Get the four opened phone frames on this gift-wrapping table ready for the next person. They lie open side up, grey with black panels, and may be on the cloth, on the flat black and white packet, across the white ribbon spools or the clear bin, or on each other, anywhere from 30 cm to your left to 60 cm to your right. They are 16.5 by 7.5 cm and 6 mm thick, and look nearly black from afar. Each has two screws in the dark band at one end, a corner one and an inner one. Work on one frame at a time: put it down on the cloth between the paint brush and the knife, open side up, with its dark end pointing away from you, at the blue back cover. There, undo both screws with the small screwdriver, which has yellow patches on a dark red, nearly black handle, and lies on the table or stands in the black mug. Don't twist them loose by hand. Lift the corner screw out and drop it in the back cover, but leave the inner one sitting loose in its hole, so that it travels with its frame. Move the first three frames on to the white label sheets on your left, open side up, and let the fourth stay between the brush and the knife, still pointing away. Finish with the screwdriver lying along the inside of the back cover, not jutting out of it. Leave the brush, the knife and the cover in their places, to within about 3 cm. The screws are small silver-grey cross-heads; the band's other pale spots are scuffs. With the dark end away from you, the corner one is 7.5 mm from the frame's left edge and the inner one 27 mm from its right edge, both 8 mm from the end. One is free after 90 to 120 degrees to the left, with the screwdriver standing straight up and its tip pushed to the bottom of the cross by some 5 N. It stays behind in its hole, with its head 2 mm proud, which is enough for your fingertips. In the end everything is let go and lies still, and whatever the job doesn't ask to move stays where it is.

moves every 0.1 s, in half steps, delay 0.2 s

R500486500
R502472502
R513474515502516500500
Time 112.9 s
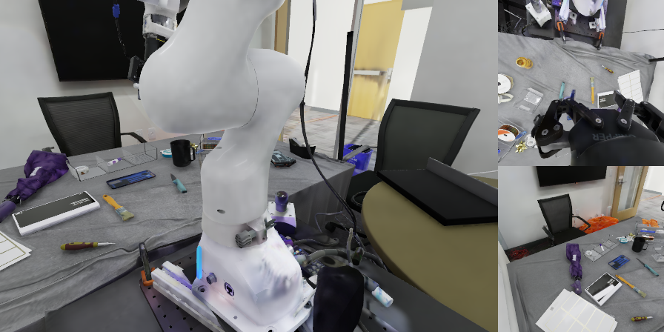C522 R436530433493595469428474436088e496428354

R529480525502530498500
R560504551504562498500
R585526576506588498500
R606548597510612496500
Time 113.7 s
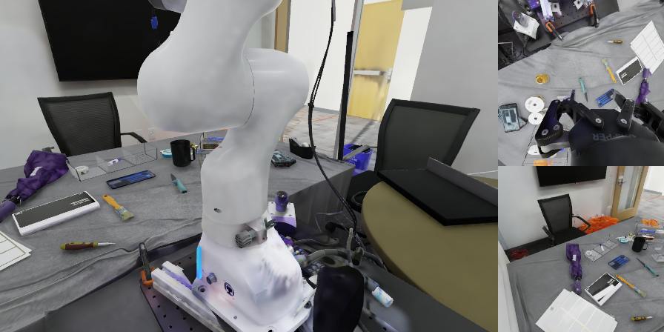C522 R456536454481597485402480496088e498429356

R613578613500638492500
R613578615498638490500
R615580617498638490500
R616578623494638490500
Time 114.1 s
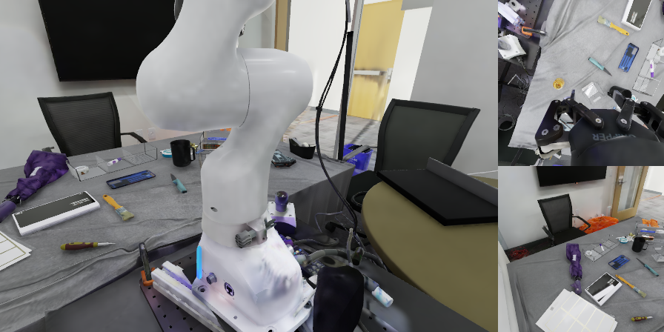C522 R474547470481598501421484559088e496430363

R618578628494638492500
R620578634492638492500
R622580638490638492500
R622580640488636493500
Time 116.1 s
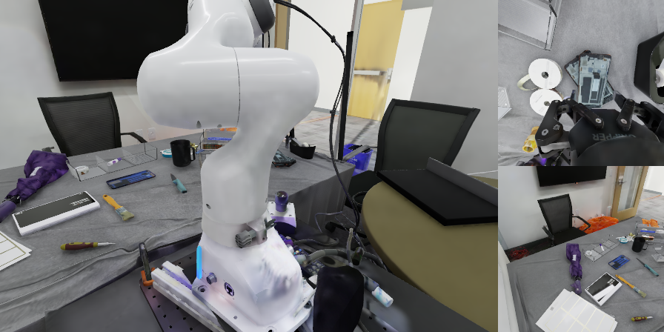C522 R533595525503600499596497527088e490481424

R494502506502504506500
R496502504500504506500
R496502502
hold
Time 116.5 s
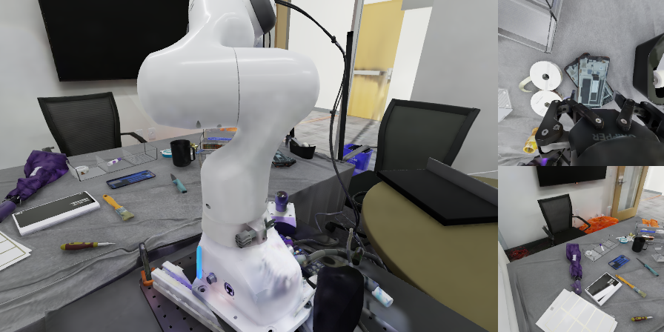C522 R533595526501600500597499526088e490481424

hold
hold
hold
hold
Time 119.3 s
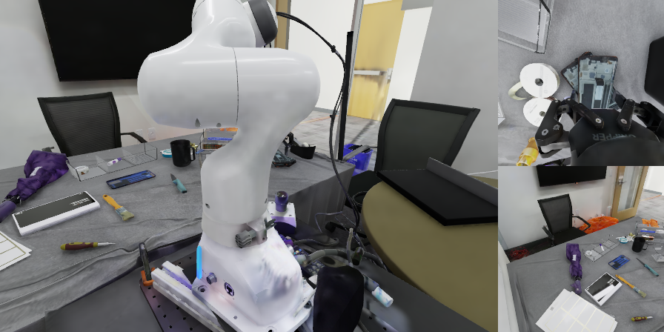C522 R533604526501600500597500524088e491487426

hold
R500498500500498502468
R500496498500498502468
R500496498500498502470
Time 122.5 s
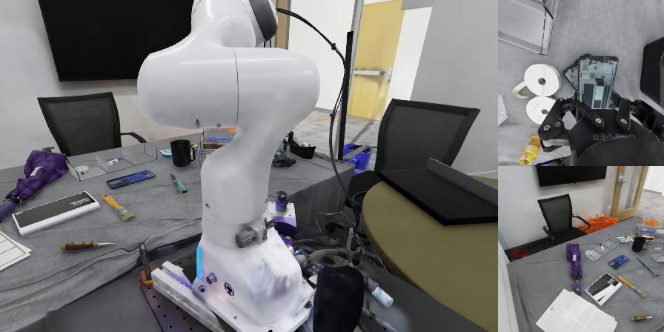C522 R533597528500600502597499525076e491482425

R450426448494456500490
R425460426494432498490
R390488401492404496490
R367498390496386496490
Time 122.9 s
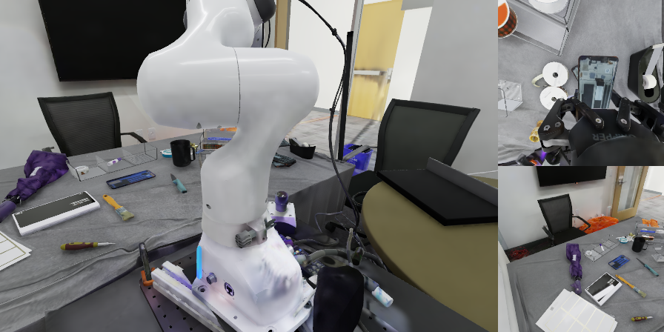C522 R527584525499600502592500540076e488472420

R353500383498374496490
R351494379500368496490
R357486377500366498490
R363482380500366498490
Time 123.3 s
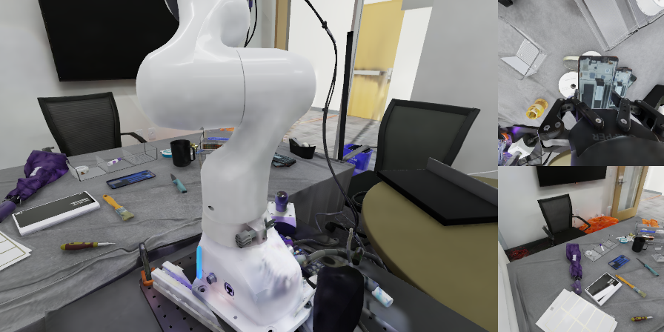C522 R505586511499600500553501585076e481460411

R369480384502366498490
R373480388502366498490
R373480392504366498490
R375482396504366498490
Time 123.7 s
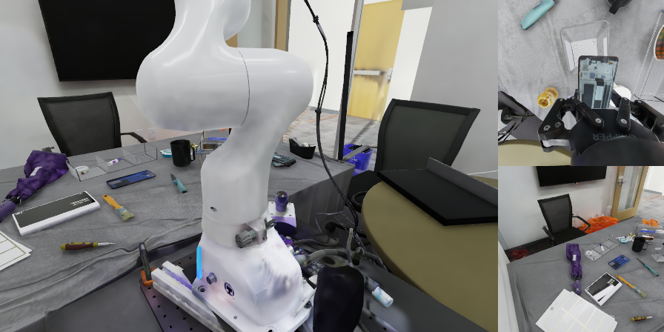C522 R480585494499600499486501599076e478450400

R374484400504366498490
R376484404504368498490
R376486410504368498490
R376486414504368498490
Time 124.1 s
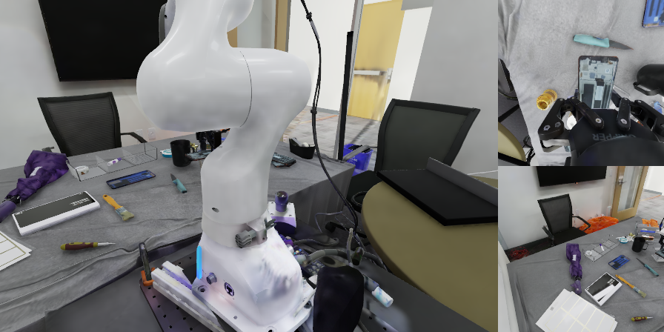C522 R457585476499600498425500567076e476443391

R374498418504368498490
R374512420504368498490
R381544428506376498490
R389574437506384498490
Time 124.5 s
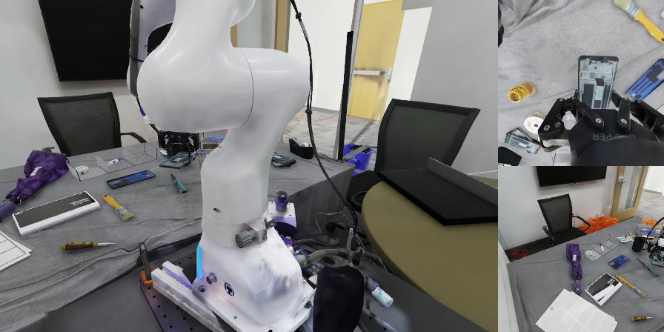C522 R434585459499600498400499503076e473440385

R406590456504402498490
R419602472504418498490
R448600500502446498490
R471592521502470498490
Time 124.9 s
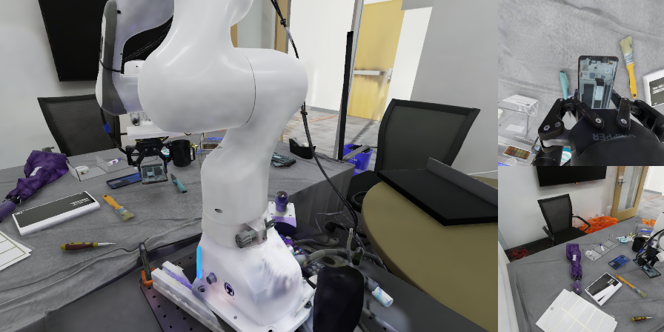C522 R418594445499600499413499450076e468443386

R486572537502486498490
R492556546504494498490
R492540548
R494532548
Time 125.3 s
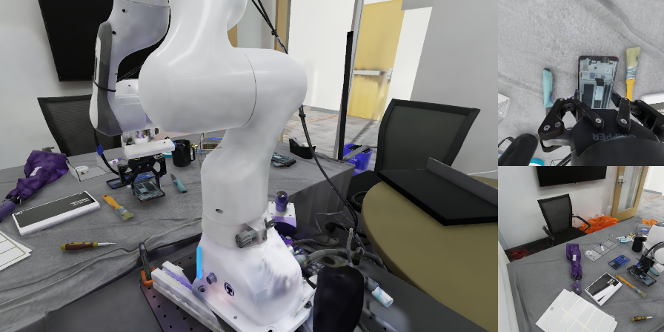C522 R415604441499600498421498439076e463448390

R496526546
R498522544
R498520544
R498520544
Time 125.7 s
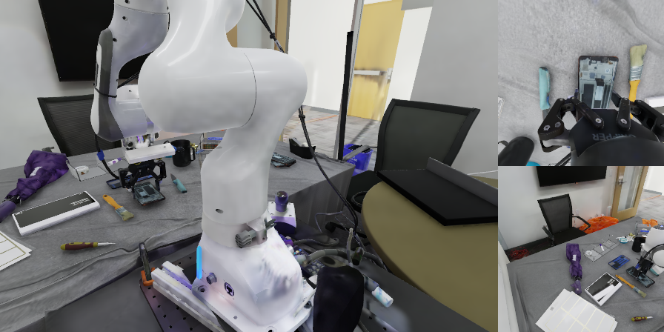C522 R414606442499600498421498439076e461450392

R498518544
R498518542
R498518542
R498516542
R498516538
R495512528
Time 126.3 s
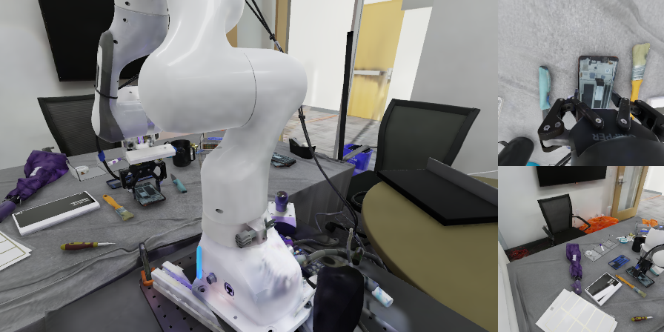C522 R415607444500600499421499438076e461451393

R493506516
R494500504
R498498498
R500496494
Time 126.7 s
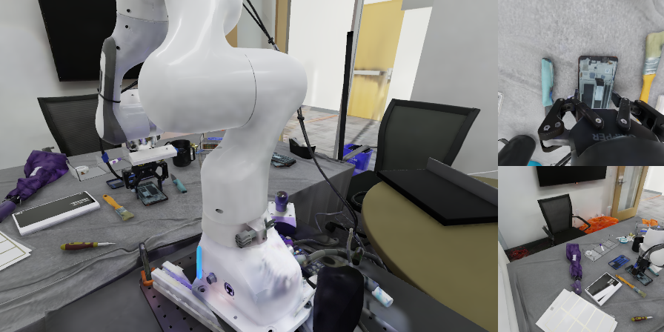C522 R414609448500600500421500438076e460453395

R502496494
R502496494
R502496494498502500514
R502496494498502500513
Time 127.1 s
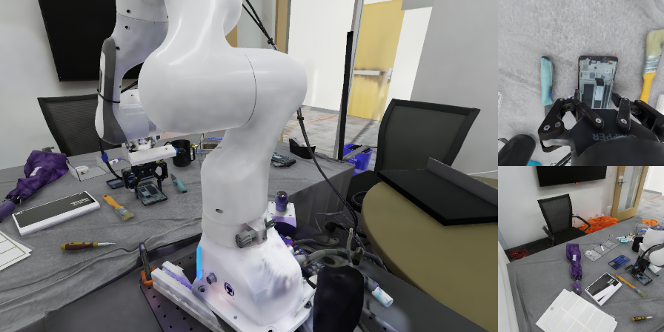C522 R414609448500600501421500439076e459453395

R504496494498500500513
R504496494498500500506
R504496494
R504496494
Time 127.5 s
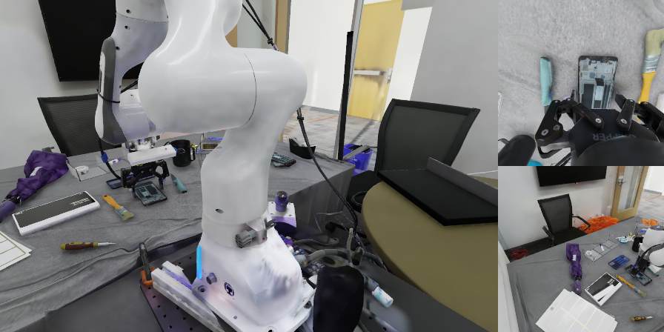C522 R414609448500600501421500439088e459453395

R502496494
R502496496
R502494496
R502494498
R502494498
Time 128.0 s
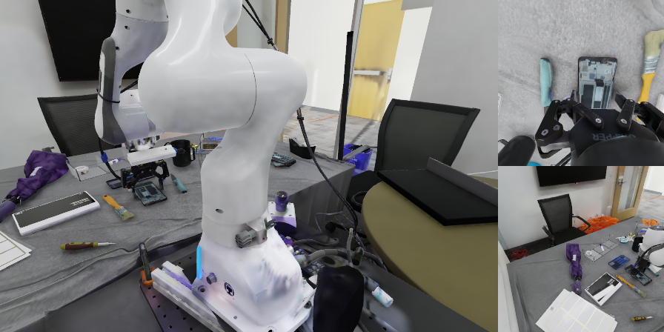C522 R414609447500600500421500439088e460453395

R502496500
hold
hold
hold
hold
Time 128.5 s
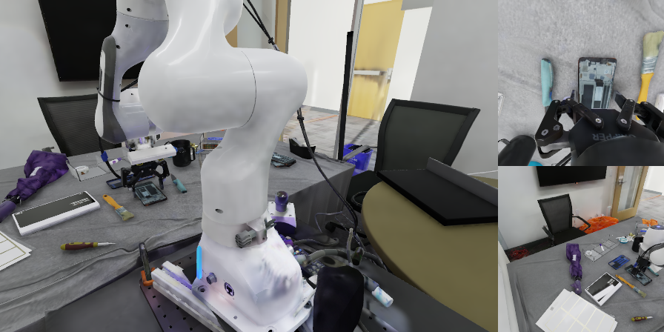C522 R414609447500600500421500439088e460452395

hold
R500484500
R500468498
R493446478492488494500
R488430455487478487500
R474420409473458473500
R462418376466442462500
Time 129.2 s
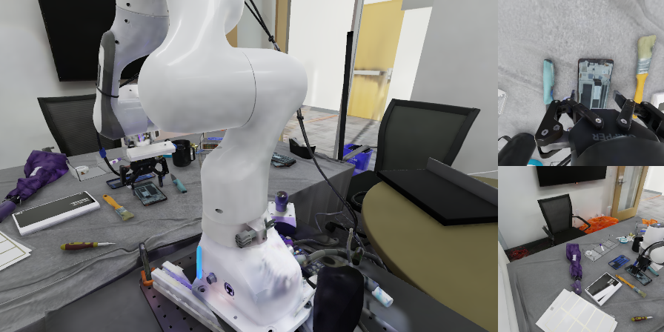C522 R414604444503600496423500436088e461450392

R447428349462426448500
R439442339463416438500
R435468337469410431500
R431492341475408425500
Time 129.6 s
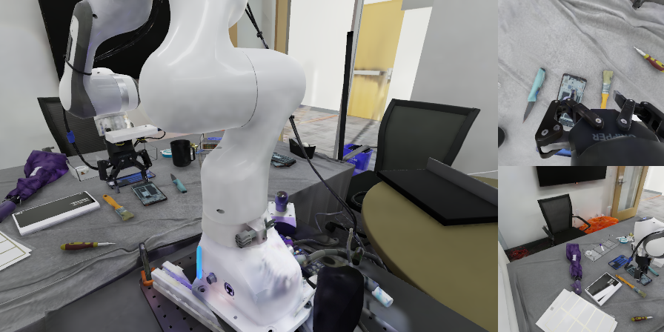C522 R409591421529594480447498415088e458447384

R429516349486410421460
R427532356492412420460
R427544379499422428460
R431548399505432436460
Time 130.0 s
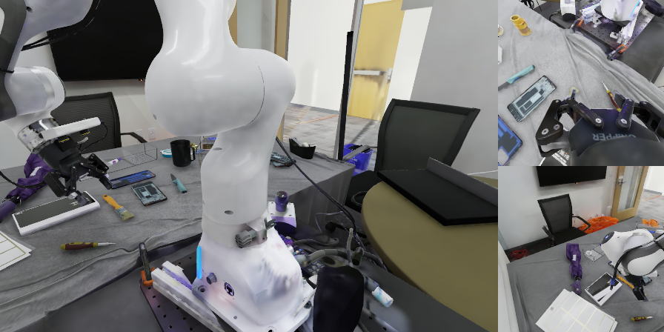C522 R403584391569572493491499400076e443454375

R441568437508452454470
R451584468509468468480
R462584500507482482490
R471576519506492492500
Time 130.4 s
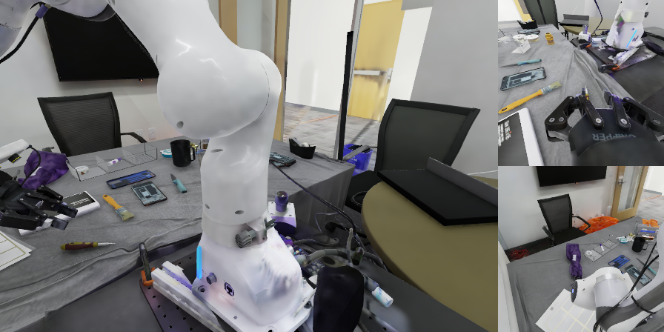C522 R397588374585550518521498402037e426470367

R477556527504496496500
R479538525
R479528519506496500500
R481524515506496502500
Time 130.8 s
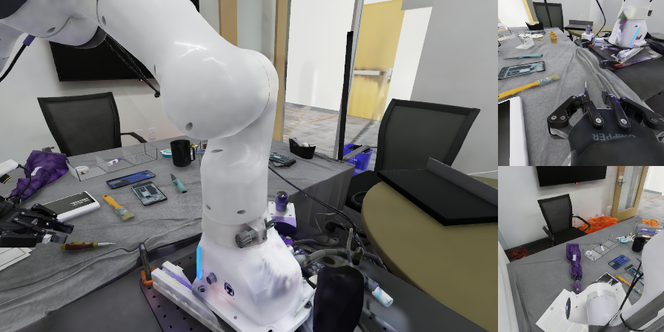C522 R396595374586547519523497403036e421479365

R483524515506496500500
R487524511506496500500
R492522508
R496514502
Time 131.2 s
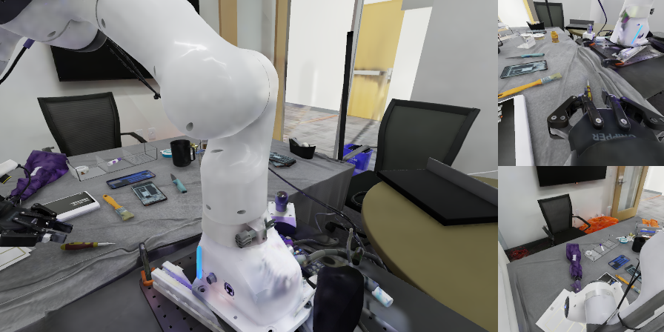C522 R394596376586547520524499403036e421481365

R498506500
hold
R500494500
R502492502
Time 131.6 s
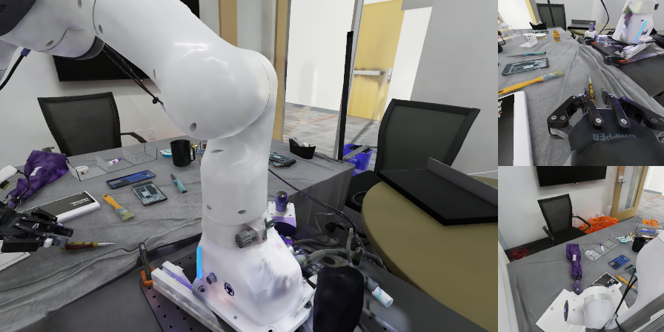C522 R394599376586546522525500403036e419484364

R504492500
R504494500
R504494500
R504494500
R504494500
R504494498
R504496498
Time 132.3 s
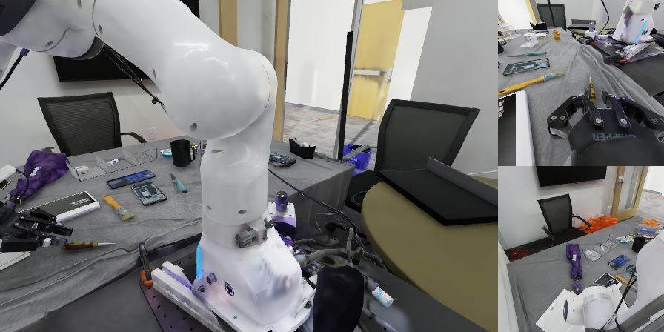C522 R393598376586547522525500403036e419484364

R506498498
R506500498
R506500498
R504502498
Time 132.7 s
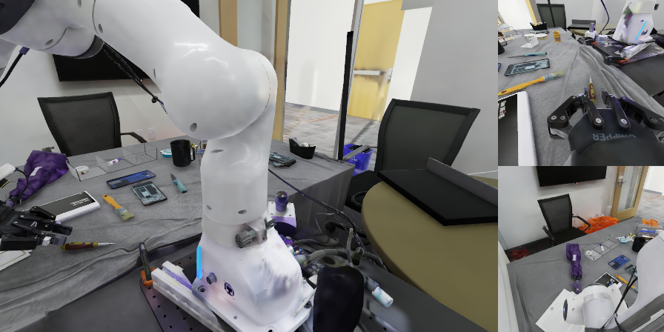C522 R393597376586547523525500403036e420483364

hold
hold
hold
hold
